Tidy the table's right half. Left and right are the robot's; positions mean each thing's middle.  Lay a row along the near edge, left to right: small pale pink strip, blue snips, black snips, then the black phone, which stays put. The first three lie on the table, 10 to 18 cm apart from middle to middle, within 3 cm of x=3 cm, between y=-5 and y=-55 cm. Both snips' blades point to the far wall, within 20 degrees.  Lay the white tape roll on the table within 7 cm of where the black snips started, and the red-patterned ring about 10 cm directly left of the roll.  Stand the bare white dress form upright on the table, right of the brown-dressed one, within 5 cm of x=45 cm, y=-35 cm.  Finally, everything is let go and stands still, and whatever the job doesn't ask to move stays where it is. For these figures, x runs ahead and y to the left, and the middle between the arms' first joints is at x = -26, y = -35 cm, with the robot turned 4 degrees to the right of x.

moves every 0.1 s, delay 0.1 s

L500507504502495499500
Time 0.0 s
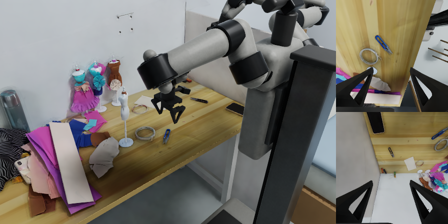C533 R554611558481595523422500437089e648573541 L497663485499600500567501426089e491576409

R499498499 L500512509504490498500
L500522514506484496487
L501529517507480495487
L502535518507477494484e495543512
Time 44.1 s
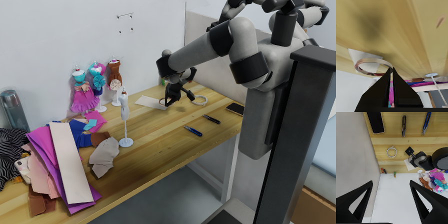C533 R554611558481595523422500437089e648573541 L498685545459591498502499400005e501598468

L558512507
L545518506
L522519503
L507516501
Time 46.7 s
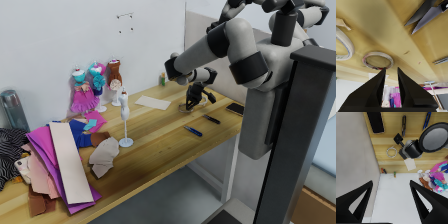C533 R554611558481595523422500437089e648573541 L519688547463593502490499400029e506602473

L439492518500515497505
L442502515500514497506
L447505514500513497500
L464506512500510498500
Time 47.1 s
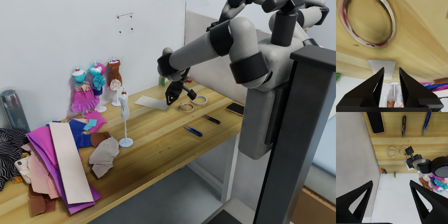C533 R554611558481595523422500437089e648573541 L496686554469595509468498405037e501597469

L478508510501507498500
L498506508501505498500
L504502505
L501498503
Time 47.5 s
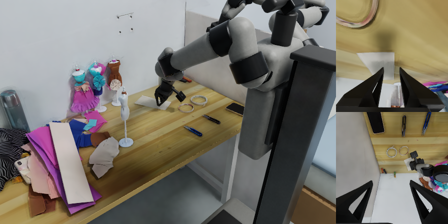C533 R554611558481595523422500437089e648573541 L487689556471595511460499408038e502597471

L500497503
L499498502
L499498502
L499498502
hold
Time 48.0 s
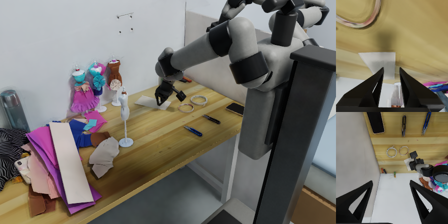C533 R554611558481595523422500437089e648573541 L487688557471595512460499408038e503597472

hold
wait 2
L501509502500499500500
L501517505500497500500
L503522503
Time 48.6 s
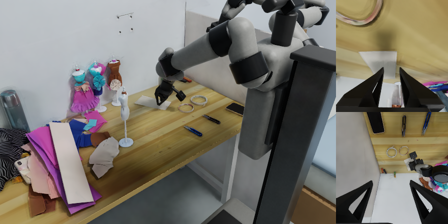C533 R554611558481595523422500437089e648573541 L487689558470595512461499408038e503598473

L504520500
L503511500500500499462
L501504500500500499462
L502504498499500499477
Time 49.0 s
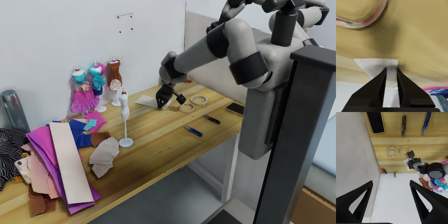C533 R554611558481595523422500437089e648573541 L487694559470595512463500407016e506601475

L502504498499500499493
L502503498500500499493
L502503498500501499493
L502503498
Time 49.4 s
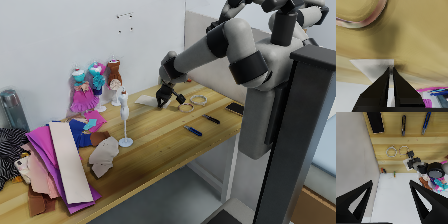C533 R554611558481595523422500437089e648573541 L487695559470595512463500407008e506602475

L502502499
L502499499
L502496499
L501490499
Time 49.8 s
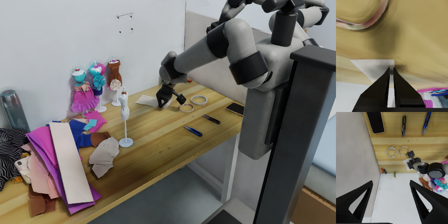C533 R554611558481595523422500437089e648573541 L488694559471595512462501407008e506601475

L498486499
L495489499
L492492500
L494495499
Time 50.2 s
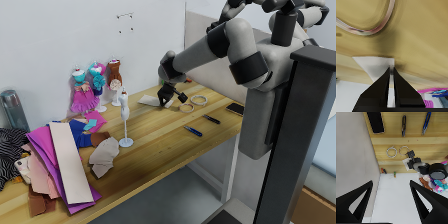C533 R554611558481595523422500437089e648573541 L490693559473596512461501408008e505601474

L495496499
L495496500
L496496500
L497497500
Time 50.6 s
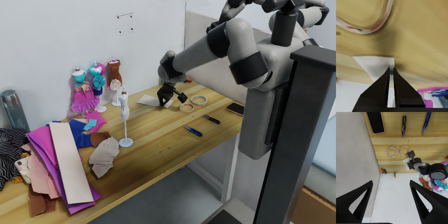C533 R554611558481595523422500437089e648573541 L489692559473595512462501408008e505600474

L497498500
hold
hold
hold
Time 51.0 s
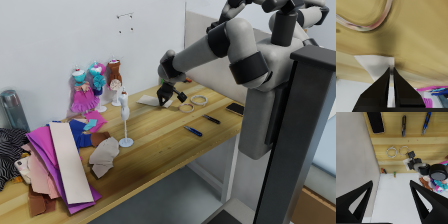C533 R554611558481595523422500437089e648573541 L489692559472595512462501408008e504600473

L498500490
L496500480500502500493
L492501466499504501493
L489500459500505501493
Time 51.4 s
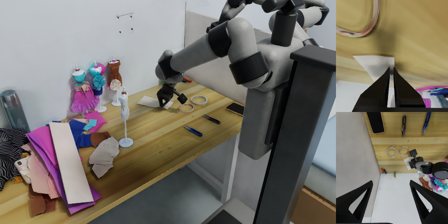C533 R554611558481595523422500437089e648573541 L489692553472595512459499409008e501598469

L490499452501506500493
L489498448501506500493
L491498446501505500493
L493498446501506500493
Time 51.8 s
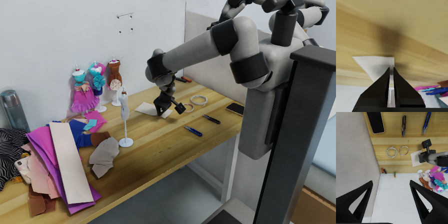C533 R554611558481595523422500437089e648573541 L486692533473595514451499413008e493591453

L497497447501507500493
L498497447501506501493
L503497448501506501493
L506498449501507500493
